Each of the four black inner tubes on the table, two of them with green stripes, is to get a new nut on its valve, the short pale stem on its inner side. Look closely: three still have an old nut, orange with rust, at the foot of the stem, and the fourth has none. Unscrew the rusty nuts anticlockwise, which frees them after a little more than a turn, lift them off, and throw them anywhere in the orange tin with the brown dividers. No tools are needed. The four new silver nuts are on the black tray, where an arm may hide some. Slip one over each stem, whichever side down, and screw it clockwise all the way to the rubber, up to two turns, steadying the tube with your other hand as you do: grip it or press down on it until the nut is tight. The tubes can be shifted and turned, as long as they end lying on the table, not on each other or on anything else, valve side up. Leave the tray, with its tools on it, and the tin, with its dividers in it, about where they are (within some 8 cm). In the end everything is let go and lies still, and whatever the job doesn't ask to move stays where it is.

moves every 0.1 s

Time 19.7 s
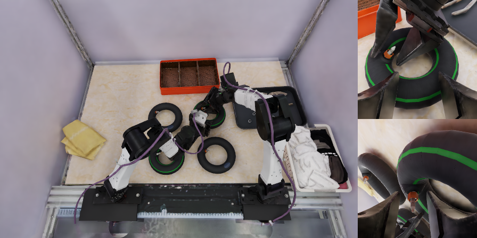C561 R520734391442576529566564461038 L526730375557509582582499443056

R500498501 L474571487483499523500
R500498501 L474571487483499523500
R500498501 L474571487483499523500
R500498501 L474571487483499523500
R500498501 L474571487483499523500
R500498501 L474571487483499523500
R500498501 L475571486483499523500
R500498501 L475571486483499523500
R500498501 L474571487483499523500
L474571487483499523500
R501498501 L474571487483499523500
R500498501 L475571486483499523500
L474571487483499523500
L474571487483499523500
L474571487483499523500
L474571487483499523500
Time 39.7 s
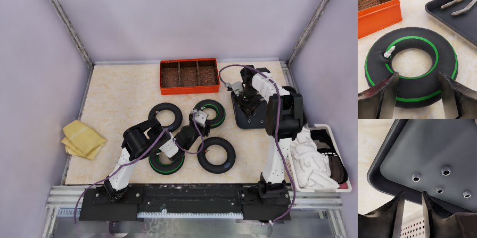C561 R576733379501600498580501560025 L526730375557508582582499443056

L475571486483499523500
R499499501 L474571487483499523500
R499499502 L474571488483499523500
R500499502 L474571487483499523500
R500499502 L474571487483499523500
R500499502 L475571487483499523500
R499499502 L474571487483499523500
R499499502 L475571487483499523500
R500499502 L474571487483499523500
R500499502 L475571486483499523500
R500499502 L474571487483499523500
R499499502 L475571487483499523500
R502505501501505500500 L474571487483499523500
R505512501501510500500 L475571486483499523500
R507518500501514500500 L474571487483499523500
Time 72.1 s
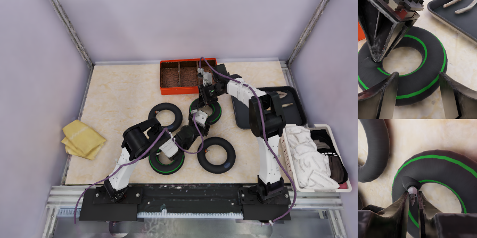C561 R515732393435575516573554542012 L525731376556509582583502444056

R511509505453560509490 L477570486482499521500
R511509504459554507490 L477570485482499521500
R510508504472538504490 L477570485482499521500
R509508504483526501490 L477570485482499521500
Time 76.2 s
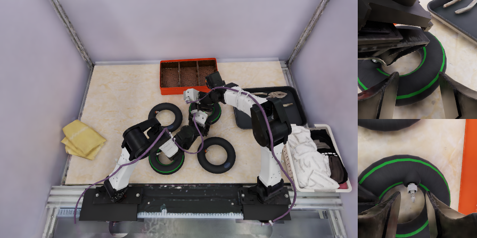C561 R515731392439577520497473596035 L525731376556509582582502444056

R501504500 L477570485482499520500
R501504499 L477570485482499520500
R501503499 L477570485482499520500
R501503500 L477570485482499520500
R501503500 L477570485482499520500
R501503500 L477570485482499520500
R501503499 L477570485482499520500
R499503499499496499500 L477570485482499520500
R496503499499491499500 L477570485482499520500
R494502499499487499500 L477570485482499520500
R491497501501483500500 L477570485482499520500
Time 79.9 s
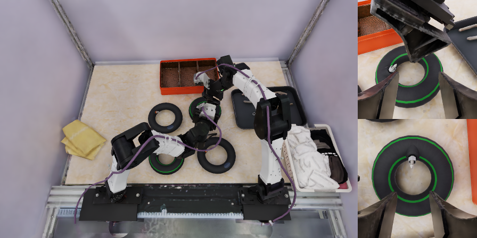C561 R525720391438578505513504599046 L525715375529511595596503471056

R494500500498504501500 L483531521496479502500
R495500501499503501500 L487515517498483499500
R495500501 L491498515500487496500
R495500502 L493491514501489495500
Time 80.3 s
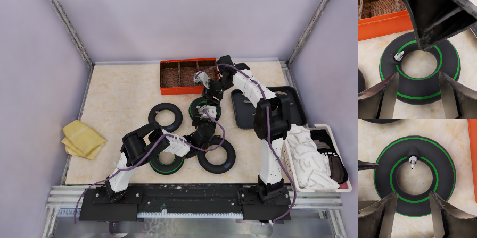C561 R524720391438578505515506599046 L523723378517515597598506482056

R495500502 L494491512501492496500
R496500501 L493494510501493497500
R497501501 L494495509500494497500
L494494509500494497500
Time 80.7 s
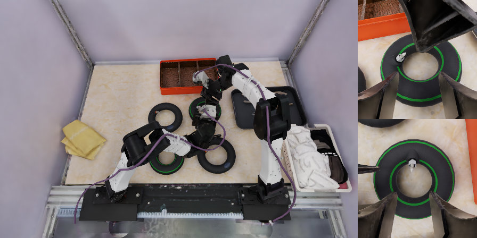C561 R523719392437578506516505599046 L523723378515514598599506484056

L495493509501495497500
L496494508501496497500
R501502499 L497496505500497498500
R501502499 L499499501
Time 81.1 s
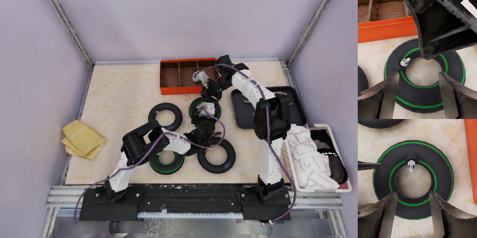C561 R523719392437578506517505598046 L522721381511513599599503489056

R501502499
R501501499
hold
hold
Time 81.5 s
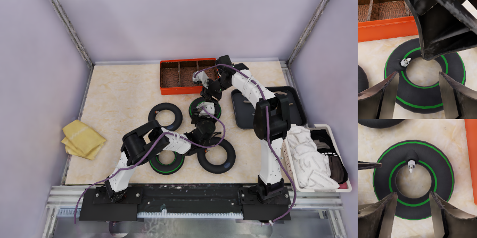C561 R523720392437578506517506598046 L521722381510514599599503489056

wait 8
L503506499
L506512499501501500500
L508519498
L510522498
R498504497505494501500 L509518498
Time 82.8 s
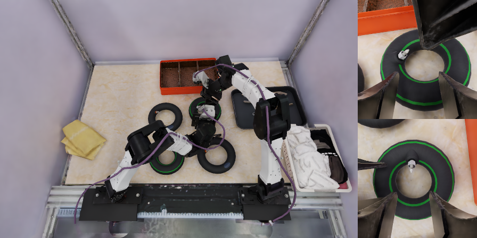C561 R523720392437578506517506598046 L522729381510515598599505489056

R495508495511488501500 L508511498503501497500
R490513496516482501500 L506510497502501498500
R484507501522478501500 L503516495500502502500
R478498508527476503500 L499526493498502506500
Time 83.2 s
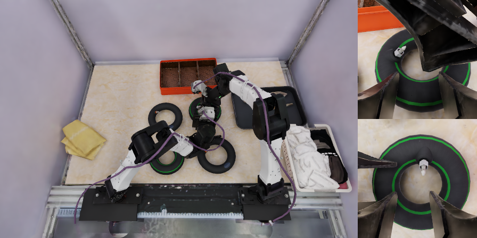C561 R522729388439579501503501600046 L522730381510513599599502490056

R478496511528476503500 L496535491496503510500
R484491511523482503500 L496535490495503511500
R487488512522484503500 L493542488493504513500
R489487512520486502500 L491547487492504515500
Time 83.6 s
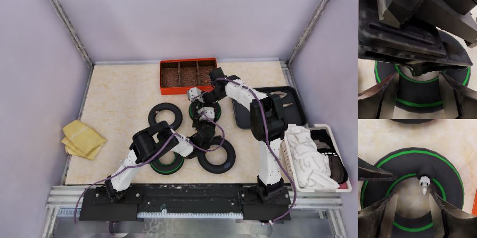C561 R518732388437578501485486598046 L523730381509512599600501490056

R489489509519487502500 L489552486491504516500
R489489507517488502500 L488556485490504518500
R491488507515491502500 L487556485490504518500
R492487508512494502500 L487556485490504518500
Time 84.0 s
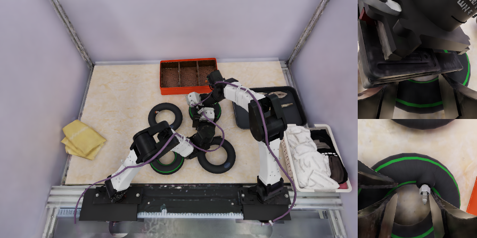C561 R516734388437578501476479595046 L523730381509511599600501491056

R492488508510497501500 L487556485489504518500
R491489508509498501500 L487556485489505518500
R492490507508498501500 L487556485489505518500
R493493507507499501500 L487556485489505518500
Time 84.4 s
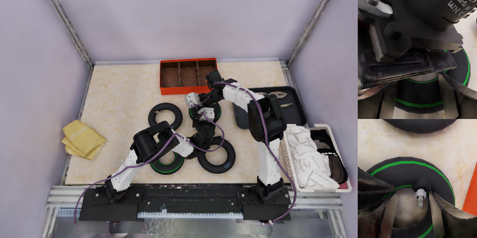C561 R514734389436577503474475593046 L523730381509510599600501491056

R493495505506499501500 L487556485489505518500
R494495505505499500500 L487556485489505518500
R496495504504499500500 L487556485489505518500
R496496503504500500500 L487557484489505518500
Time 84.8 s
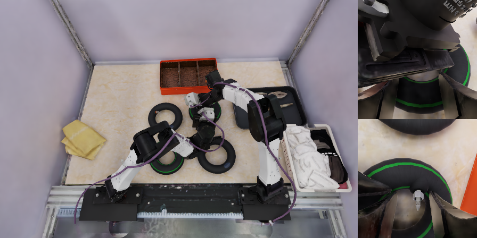C561 R514734390436577504474473593046 L523730381509510599600501491056

R496496503504499500500 L487556485489505518500
R496496503504499500500 L487556485489505518500
R497496502503500500500 L487556485489505518500
R498496501 L488556484489505518500
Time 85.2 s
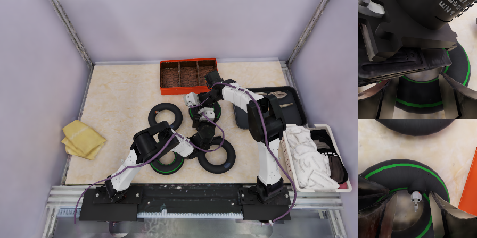C561 R513734390436577505473472592046 L523730381509510599600501491056

R499496501 L487556485489505518500
R499496500 L487556485489505518500
R499496500 L487556485489505518500
R499496500 L487556485489505518500
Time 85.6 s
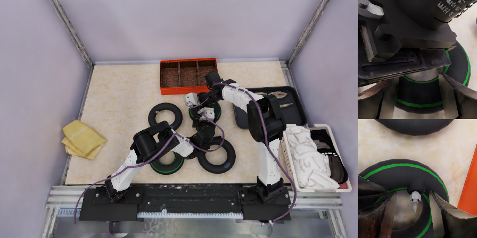C561 R513734391436577506473471592046 L523730381509510599600501491056

R499496500 L487556485489505518500
R499496499 L487556485489505518500
R499496500 L487556485489505518500
R499496500 L487556485489505518500
R499497499 L487556485489505518500
R499497500 L487556485489505518500
R499497500 L487557485489505518500
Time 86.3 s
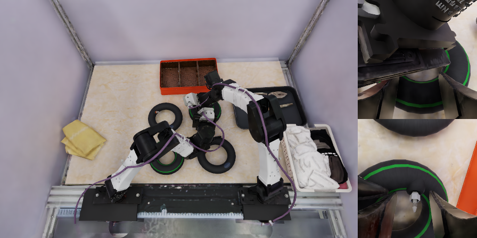C561 R513733391437577506473470592046 L523730381509510599600501491056

L487556485489505518500
L487556485489505518500
L487556485489505518500
R501498500500499500500 L487556485489505518500
R501497500501498499500 L487556484489505518500
R501497500 L487556485489505518500
R501496500 L487556485489505518500
R501496501501499499460 L487556485489505518500
R501496501501499499460 L487556485489505518500
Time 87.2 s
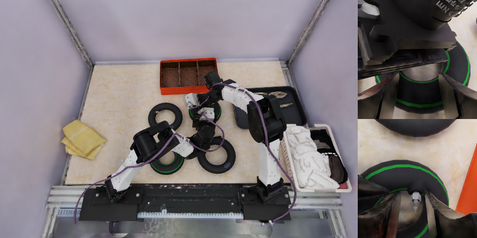C561 R513733391436577507473469591024 L523730381509510599600501491056

R501496502501499500466 L488556485489505518500
R501502499499499499488 L487557484489505518500
R501502499499499499488 L487557485489505519500
R501501499499499499488 L487557485489505519500
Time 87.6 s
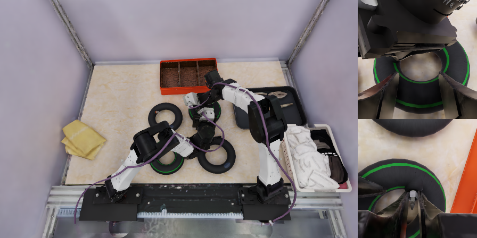C561 R513732391436577507472468591013 L523730381509510599600501491056

R500501501490510500490 L487557485489505519500
R500501503481521501490 L487557485489504518500
R500502505467538503490 L487557485489504518500
R500503506457551505490 L487557485489504519500
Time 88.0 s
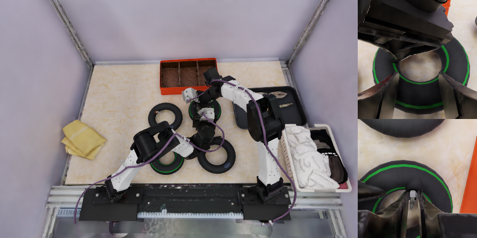C561 R512731391438578505488484598013 L523730381509510599600501490056

R502503508450560506490 L487557485489504519500
R502504507447564506490 L487557485489504519500
R503504507445567507490 L487557485489504519500
R504505507445568507490 L486557485488504519500
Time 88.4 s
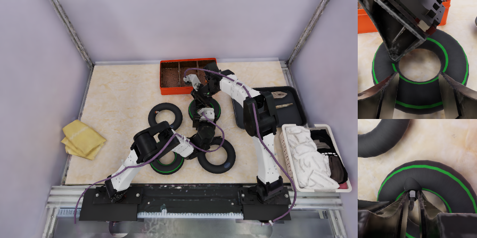C561 R512732392438578505543529586013 L523730381509510599600500490056

R505505507444569507490 L487557485488504519500
R505506506443569507490 L487556485489504518500
R505506505449562507490 L487556485489504518500
R505506504454555506490 L487556485489504518500
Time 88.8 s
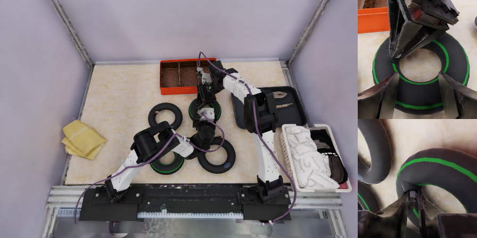C561 R514732393438578506576559526013 L523730381510510599600500490056

R503506504468538505490 L486556485489504519500
R502505503479525504490 L486556485489504519500
R501504503488514503527 L486556485489504519500
R501504503493509503527 L486556485489504519500
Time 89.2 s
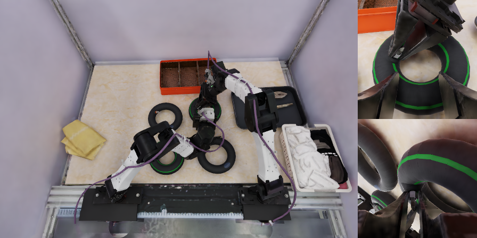C561 R514732393438578505578562496025 L523730381510510599600500490056

R501504503495506503525 L486557485488504519500
R503506504497505502500 L486556485489504519500
R504508505499504500500 L486556485489504519500
R504508504 L486555485489504518500
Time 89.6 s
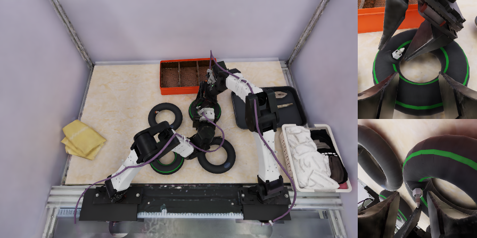C561 R514732393436577505576564490039 L523730381510510599600500490056

R502508503 L486556485489504519500
R499506500510489498500 L486556485489504519500
R497503500519478497500 L486556485489504519500
R496502499533461495500 L486556485489504519500
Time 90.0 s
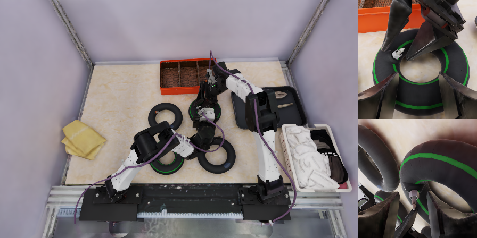C561 R515733394436577506577564500039 L523730381510510599600500490056

R496500499544449494500 L486556485488504519500
R493497498552440493500 L486556485488504519500
R493494499557435493500 L486556485489504519500
R495490500560434494500 L486555485489504518500
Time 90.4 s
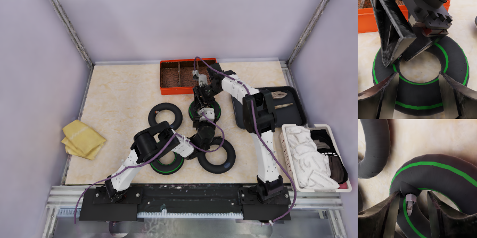C561 R513735392436576503562550561039 L523730381510510599600500490056

R499488500562433494500 L486555485489504518500
R500490499562432493500 L486556485489504519500
R499492499562432493500 L486556485489504519500
R499494500555439493495 L486556485489504519500
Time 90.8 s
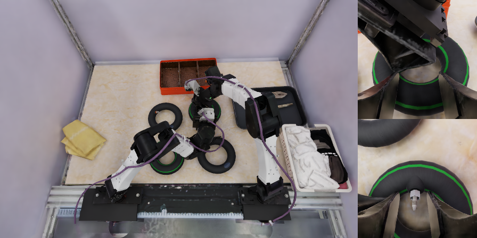C561 R513734390435576504512505599039 L523730381510510599600500490056

R498495500549446493495 L486556485489504519500
R497494503535462495500 L486556485489504519500
R496491504524476496500 L486556485488504519500
R494489503515486498500 L486556485488504519500
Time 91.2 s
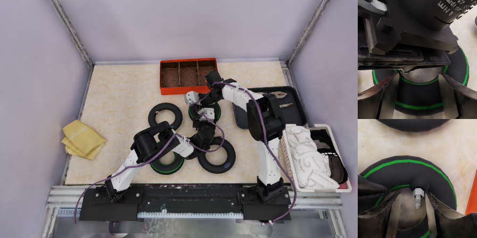C561 R514735390437577504478478595035 L523730381510510599600500490056

R493489503511491499500 L486556485489504519500
R493488503510493499500 L486555485489504518500
R493488503509494500500 L486555485489504518500
R493489503507495500500 L486556485489504519500
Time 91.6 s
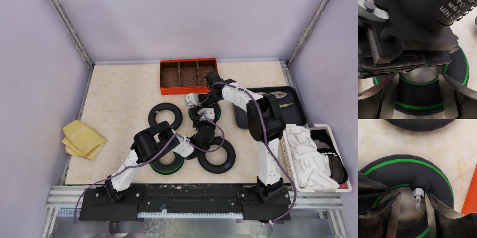C561 R514735390438578504473473593034 L523730381510510599600500490056

R493489503505497501500 L486556485489504519500
R496492502503499501500 L486556485489504519500
R501496501 L486556485489504519500
R505498501 L486556485488504519500
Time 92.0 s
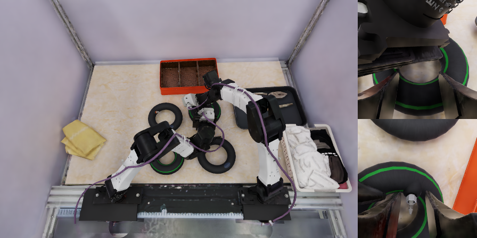C561 R511732391436577506470468590034 L523730381509510599600500490056

R505499500498502500500 L486556485488504519500
R505501499497502499500 L486556485489504519500
R504502498497502499500 L487555485489504518500
R504502498498502499500 L487555485489504518500
R503501499 L487556485489504519500
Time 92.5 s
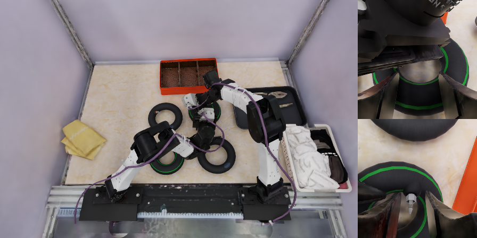C561 R511732390436577506470468590034 L523730381509510599600500490056

R503501499 L487555485489504519500
R503501499 L486556485489504519500
R502501499 L486555485489504519500
L487555485489504518500
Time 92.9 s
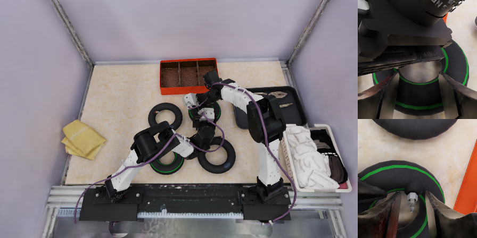C561 R512732390437577506471469591034 L523730381509510599600500490056

L487556485489504519500
L487555485489504519500
L486555485489504519500
L487555485489504518500
L487555485489504518500
L487555485489504518500
R500501499499499500466 L486555485489504519500
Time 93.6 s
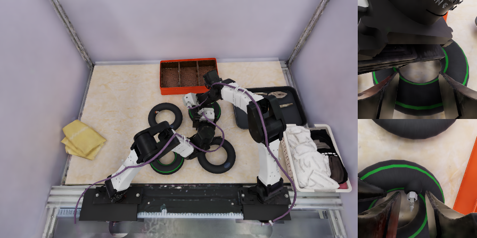C561 R512732390437577506471469591029 L523730381509510599600500490056

R500501499499499500466 L486555485489504519500
R500501499499499500478 L486556485489504519500
R500501500500499500488 L487555485489504518500
R500501500500499500488 L487555485489504518500
R500501500500499500488 L487556485489504519500
R500501500490510501490 L487555485489504519500
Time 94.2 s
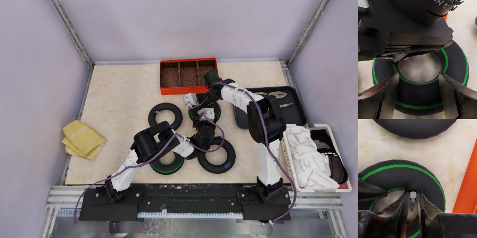C561 R512732390437578506471470591013 L523730381509510599600500490056

R500501500481520502490 L486555485489504519500
R500501503467537504490 L487555485489504518500
R499503505456550505490 L486556485489504518500
R499503506449559506490 L485556486489504518500
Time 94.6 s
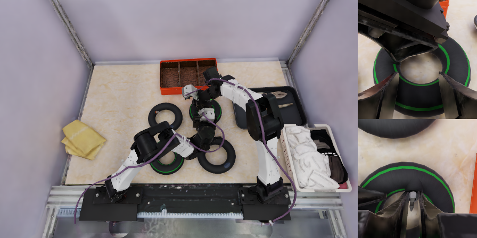C561 R513732391438578505501494600013 L523730381510510599599500490056

R499503506446563507490 L485555486489504518500
R500503506445566507490 L485556486489503519500
R500504505443567508490 L485556485488503519500
R501505504442568507490 L485556485489503519500
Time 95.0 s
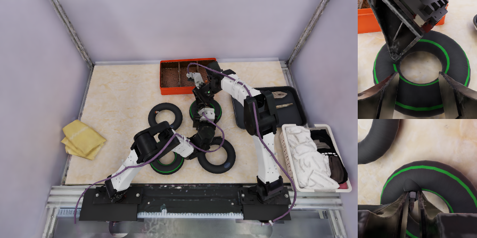C561 R514732393438578506555538574013 L523730381511510599599500489056

R501506503442568507490 L484555485489503518500
R501506501447561507490 L484555486489503518500
R500505501453554506490 L484556485489503518500
R497504500467537505490 L484556486489502519500
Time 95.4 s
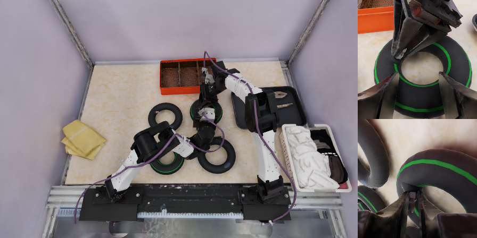C561 R516733394439579506579560512013 L524730381511510599599500489056

R495504499478523505490 L483556486489502519500
R494503499487513504527 L483556486489502519500
R494503499492507504527 L484555486489502518500
R493503499494505504525 L484555486489502518500
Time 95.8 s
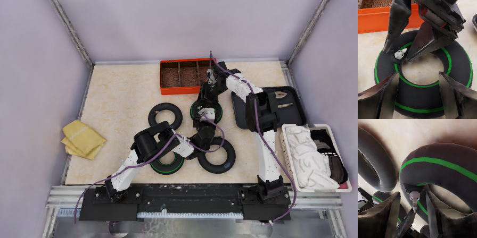C561 R515733393438579506578562493037 L524730381511510599599500489056

R495504500496502503500 L484555486489502518500
R497505500498501502500 L484555486489502518500
R498507501 L484555486489502518500
R499507502 L484555486489502518500
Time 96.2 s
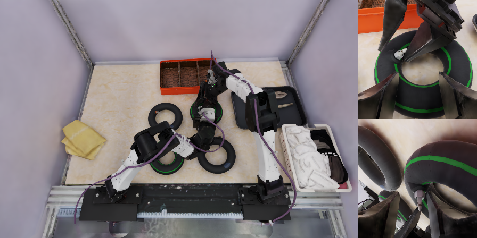C561 R514732393437577505577563490039 L524730381511510599599500489056

R498506501509489499500 L484555486489502518500
R497505499518478498500 L484555486489502518500
R496501499533461496500 L484555486489502518500
R495496500544449496500 L483555486489502518500
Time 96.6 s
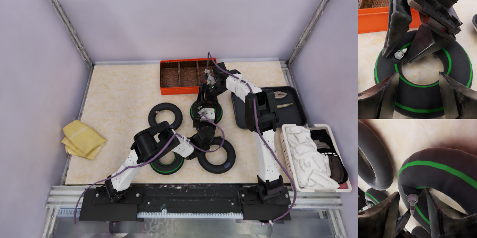C561 R515735393437577504577563512039 L524730381511510599599500489056

R493494499552440495500 L483555486489502518500
R492490499557435495500 L483555486489502518500
R495487501560433495500 L484556486489502518500
R497489499562432494500 L484555486489503518500
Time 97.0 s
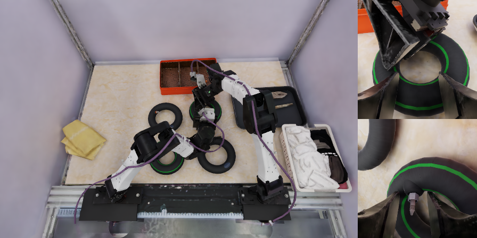C561 R513735391435576502553543574039 L523730381511510599599500489056

R498491499564431494500 L484555485489503519500
R497493500564431494500 L484555486489503519500
R497495501558438494495 L484555486489503519500
R499498501551446493495 L484555485489503519500
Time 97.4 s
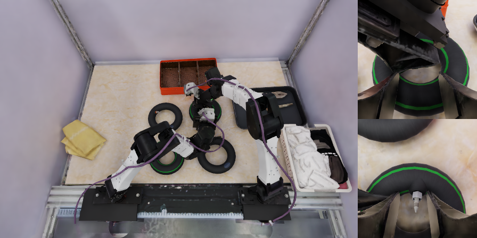C561 R513733390435576504498494600037 L523730381511510599599500489056

R499498502536462494500 L484555485489503519500
R498496502524476495500 L484555486489503519500
R496495502514486496500 L484555486489503519500
R495494501511491497500 L484555485489503519500
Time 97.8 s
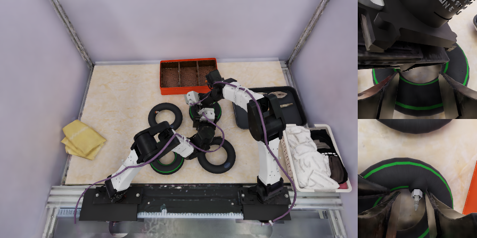C561 R514734390436577503477477594035 L523730381511510599599500489056

R495494501509493498500 L484555485489503519500
R494494501508494498500 L484555486489503519500
R494493501507495498500 L484555486489503518500
R494494501507495498500 L484555485489503519500
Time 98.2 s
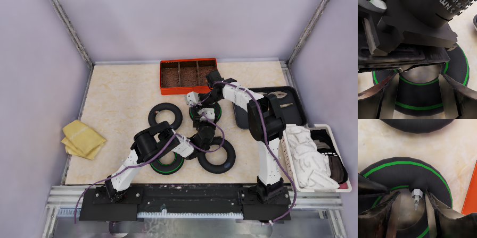C561 R514734390436577503475476594035 L523730381511510599599500489056

R495493501507497498500 L484555485489503519500
R495493500506498498500 L484555486489503519500
R495493500506498498500 L484555485489503519500
R495494500506498499500 L484555485489503519500
R495493500506498499500 L484555485489503519500
